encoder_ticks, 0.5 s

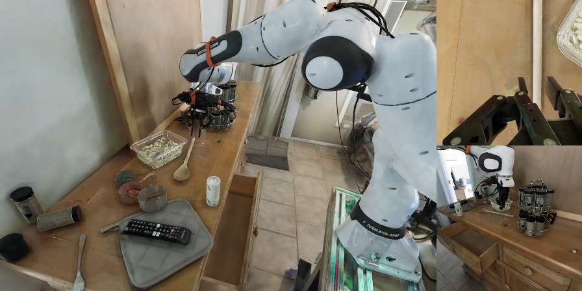R joints 25 36 -41 -92 38 114 37, 673 -56 75, 1 21 -98, 91 41 10, 27. Camera 238 597 515, 38 -76 -54, -88 -48 5
2329,2460,1579,997,2478,3342,2469,27

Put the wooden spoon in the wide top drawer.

2321,2530,1594,1025,2498,3406,2467,28
